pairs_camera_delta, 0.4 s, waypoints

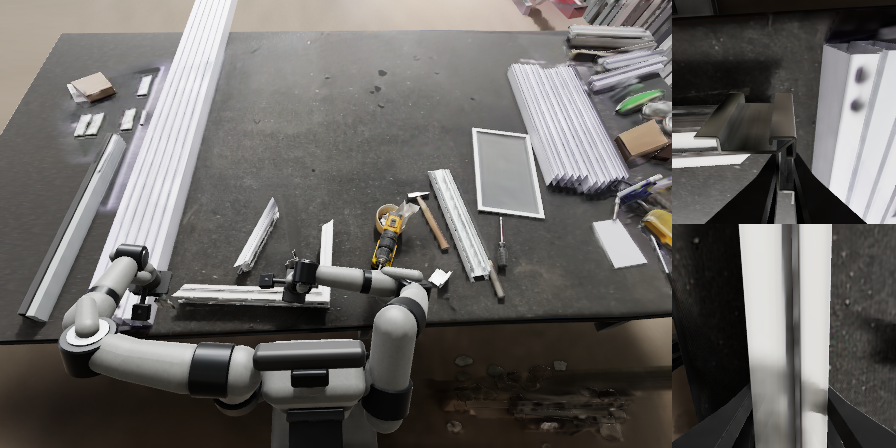R -144 230 1191, -27 50 83, 5 -85 53, 37. L -523 203 1097, -13 51 85, -99 -8 -10, 9. Camera 1194, 1 -52 -85

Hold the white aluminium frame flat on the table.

R: position x=+3 y=+2 z=-3 rotation rx=+0.5 ry=-0.2 rz=-0.2 grip=-37 | L: grip=-9
